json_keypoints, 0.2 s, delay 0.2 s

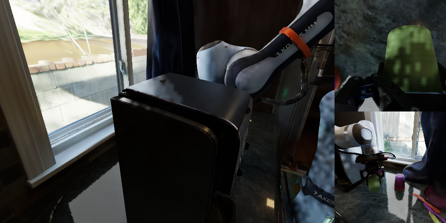R 306 -51 87, -19 -17 -97, -62 78 -1, 72. Camera 240 538 446, 41 -83 -39, -90 -44 0
{"arm": {"points": [328.8, -31.1, 203.5, 334.1, -87.1, 87.9, 277.1, -14.9, 87.0]}}

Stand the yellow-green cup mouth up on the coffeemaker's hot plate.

{"arm": {"points": [274.8, 13.1, 241.1, 272.5, -17.7, 122.3, 248.1, 28.3, 122.2]}}
